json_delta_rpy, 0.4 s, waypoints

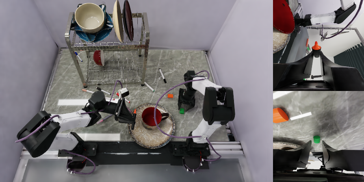R 244 -298 29, 0 0 -100, -22 -98 0, 43. L 94 10 223, -21 -98 0, 1 -1 100, 26. Camera -184 8 956, 51 -2 -86, -1 -100 2

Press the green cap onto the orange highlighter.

{"right": {"position": {"x": -8.5, "y": 1.5, "z": -16.7}, "rotation": {"roll": 0.2, "pitch": 1.2, "yaw": 0.3}, "grip": 0.50}, "left": {"position": {"x": 0.2, "y": 0.0, "z": -0.1}, "rotation": {"roll": 0.0, "pitch": -0.1, "yaw": 0.0}, "grip": 0.00}}
